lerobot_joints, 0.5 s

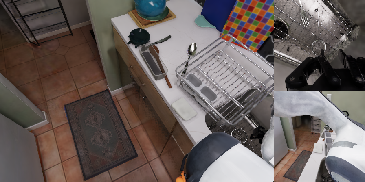R joints -31 22 -28 -111 32 124 -53, 373 -478 226, 18 16 -97, 39 89 22, 40. Camera 138 52 999, 53 1 -85, 0 -100 0
{"j1.pos": -30.6, "j2.pos": 22.1, "j3.pos": -28.5, "j4.pos": -110.9, "j5.pos": 32.1, "j6.pos": 124.1, "j7.pos": -53.2, "grip.pos": 46}

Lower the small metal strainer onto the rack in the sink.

{"done": true}
